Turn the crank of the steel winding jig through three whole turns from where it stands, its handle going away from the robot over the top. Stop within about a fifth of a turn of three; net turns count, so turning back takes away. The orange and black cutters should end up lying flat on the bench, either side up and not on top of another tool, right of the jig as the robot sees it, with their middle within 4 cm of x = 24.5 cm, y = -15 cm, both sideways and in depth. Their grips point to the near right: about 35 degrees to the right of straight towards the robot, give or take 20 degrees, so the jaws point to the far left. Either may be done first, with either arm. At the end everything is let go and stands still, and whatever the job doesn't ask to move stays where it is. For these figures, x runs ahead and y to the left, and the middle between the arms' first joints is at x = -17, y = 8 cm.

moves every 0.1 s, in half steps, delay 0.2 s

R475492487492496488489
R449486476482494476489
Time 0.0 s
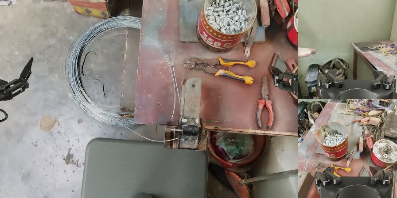C579 R585715310490580560599500517090e596595194 L420717320533526591594499466089e391723169

R452486481485492479492
R452494481489490478486
R444500473486488473487
R449502478487488479491e421460530
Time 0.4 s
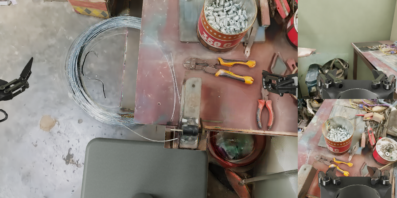C579 R577712306499586552597489520076e587590197 L420717320533526591594499466089e391723169

R455512482492484480483e427468535
R449524478491480476485
R454524479492484480489
R457534484495480483485
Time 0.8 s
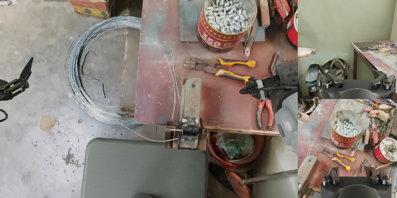C579 R567713303506588547593478530059e577584202 L420717320533526591594499466089e391723169

R455544484495474483487e504504553
R461544481494478487491e519508549
R461550483494476494500
R462560484494468495500
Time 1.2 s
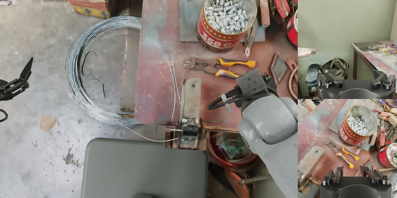C579 R558721300511589545583467545041e572583212 L420717320533526591594499466089e391723169

R472550483494476495500e530518551
R477554480494476500500e542526550
R472562483493466504500
R480572475487464506500
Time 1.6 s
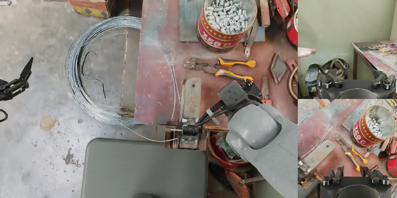C579 R553729298506589545573465559041e576586220 L420717320533526591594499466089e391723169

R489568476486466508500
R494558481485468511500
R500552481483470512500
R505544482483470512500
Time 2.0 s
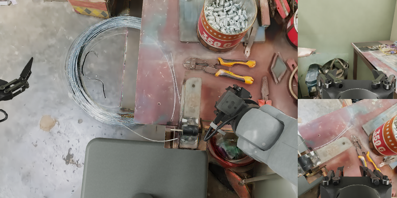C579 R548742294489593536553475581041e584592230 L420717320533526591594499466089e391723169

R507538483481470512500
R510532484478472511500
R512526486480474510500
R510516493487484506500
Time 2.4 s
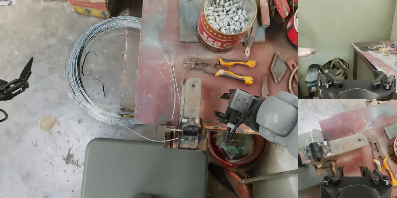C579 R548749290474595519534491593041e589597235 L420717320533526591594499466089e391723169

R510512493487488504500
R505510488485484507500
R508510493487484506500
R507508496492490502500
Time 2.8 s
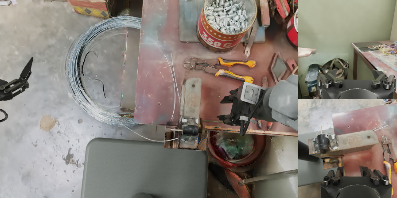C579 R550752287468595505522502597041e591600240 L420717320533526591594499466089e391723169

R505504496490492503500
R503502491487488506500
R508504493489486504500
R508506491489486504500
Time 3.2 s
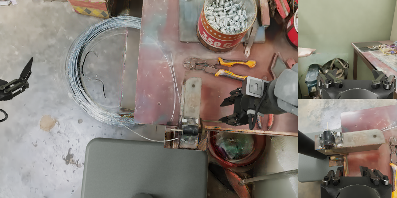C579 R551752285465594495514511598041e591602243 L420717320533526591594499466089e391723169

R505504494492492502500
R504504501
hold
hold
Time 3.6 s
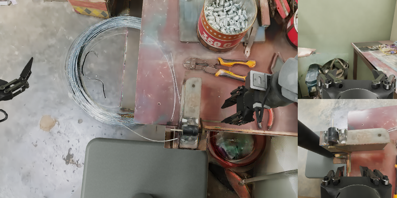C579 R552753284464593488508516598041e592605247 L420717320533526591594499466089e391723169

hold
R490528495500500500495
R483552491500500500495
R480554483498500501492
R484546482496500501492
R487538485498498501492
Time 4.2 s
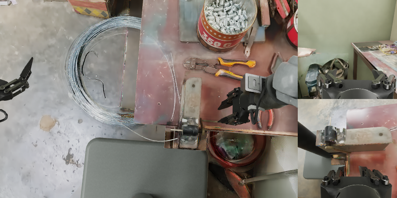C579 R550759284464593489508515599036e592607251 L420717320533526591594499466089e391723169

R490534488499498498492
R489526493500500500492
R494516494498500501492
R496514495498500501492
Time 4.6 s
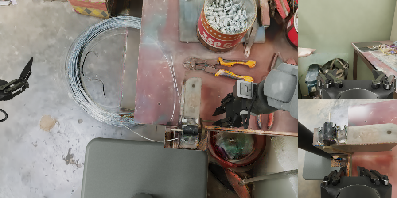C579 R547767282464593488508516598025e591612256 L420717320533526591594499466089e391723169

R495512497500500500494
R495514497
R494512495
R496510495
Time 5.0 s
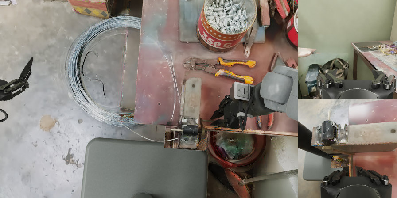C579 R546769282464592488508516598017e591614258 L420717320533526591594499466089e391723169

R497510497
R497512497
R497508497500500500495
R499504498500500500495
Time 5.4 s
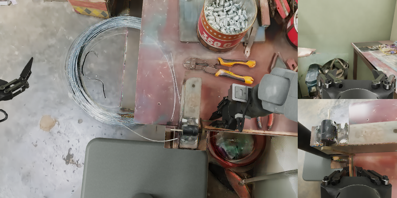C579 R546771281464592488508516598017e591615259 L420717320533526591594499466089e391723169

R500502500500500500493
R500500500500500500495
R500500500500500500495
R501500502500500500495
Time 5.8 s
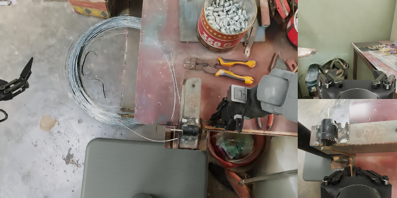C579 R545772281464592487508516598008e591616260 L420717320533526591594499466089e391723169

R500500500500500500495
hold
hold
hold
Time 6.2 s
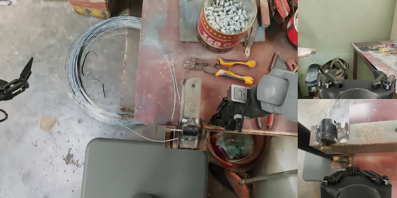C579 R545772281464592488508516598004e591616260 L420717320533526591594499466089e391723169

R500500500500500500506
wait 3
R498506488498500501500
R497512476496500499500
R496516451490500501500
R495516435485500500500
R495502422480500502500
R493490416478500503500
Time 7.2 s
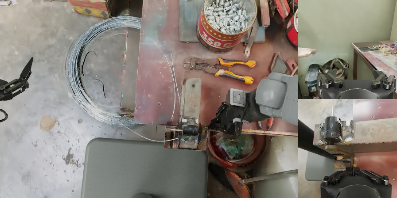C579 R545773276464592484508520598004e591617261 L420717320533526591594499466089e391723169

R494488433482500501500
R495468437479500500500
R494448426473500502500
R494426439473500502500
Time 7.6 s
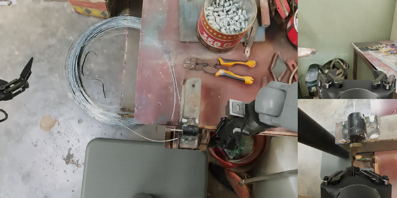C579 R544771260463588470508535593004e591615260 L420717320533526591594499466089e391723169

R497416457478500503500
R500410485484500501500
R501406504487500500500
R504412532496500499500
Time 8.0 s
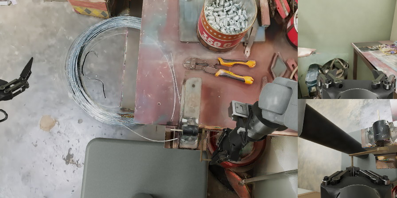C579 R543755250461581455507551586004e588608254 L420717320533526591594499466089e391723169

R505420551504500499500
R505442565510500499500
R505458572513500500500
R504472561512500498500
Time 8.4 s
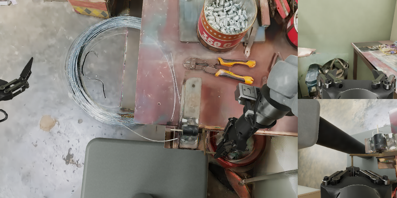C579 R544739258462581455507551586004e585601247 L420717320533526591594499466089e391723169

R505488570516500499500
R505498578520500498500
R505504572520502498500
R507518563520500498500
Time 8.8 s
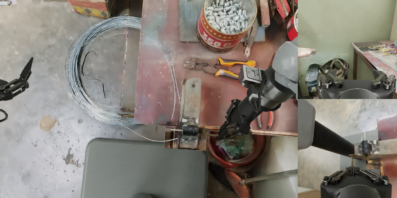C579 R544736268462584461507545589004e584599245 L420717320533526591594499466089e391723169

R507532565520500498500
R504532555518500499500
R502544541516500499500
R503556539518500499500
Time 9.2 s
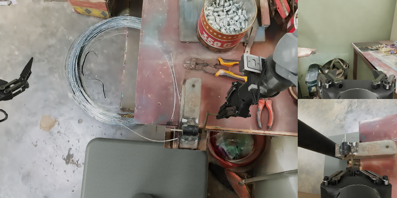C579 R546741283463590475508530595004e584600247 L420717320533526591594499466089e391723169

R502552529515500500500
R500558513511500501500
R499570504511500501500
R498562499508502500500
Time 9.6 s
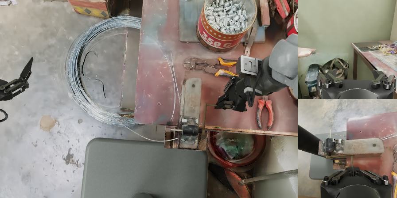C579 R546751289464592485507518598004e586604252 L420717320533526591594499466089e391723169

R497560482
R498564471
R497556470
R497548457496500501500
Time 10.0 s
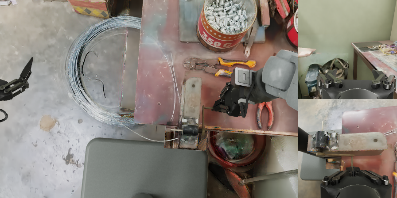C579 R546764288465593490508514599004e587610257 L420717320533526591594499466089e391723169

R496544447494500502500
R497538449492500500500
R496524439485500500500
R495514428484500501500
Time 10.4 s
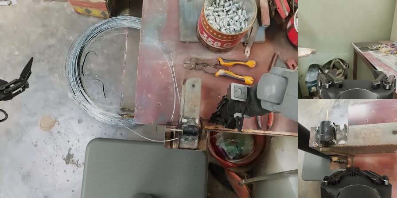C579 R545772279464592486508517598004e588615261 L420717320533526591594499466089e391723169

R496510432484500501500
R495494428482500501500
R495482428480502502500
R496478432480500502500
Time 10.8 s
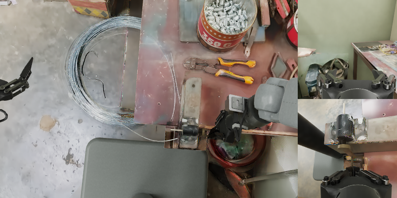C579 R544773268463590477507527596004e588616262 L420717320533526591594499466089e391723169

R496460440480500502500
R495440437473500502500
R497420451475500501500
R499412471481500500500
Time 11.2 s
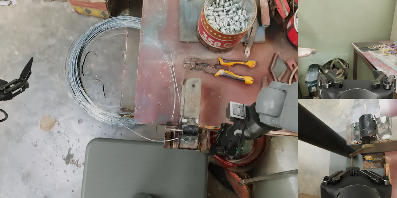C579 R543767256462586465507540591004e588613260 L420717320533526591594499466089e391723169

R499408498487500500500
R501408518492500500500
R503418545500500500500
R507428563508500500500
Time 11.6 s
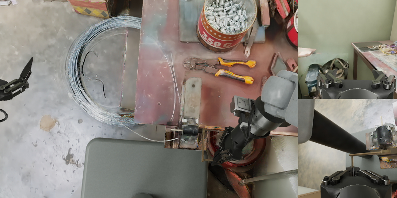C579 R543750251461580454507553585004e585605253 L420717320533526591594499466089e391723169

R506450574514500498500
R507468579516500499500
R506482567515500500500
R506498574518502499500
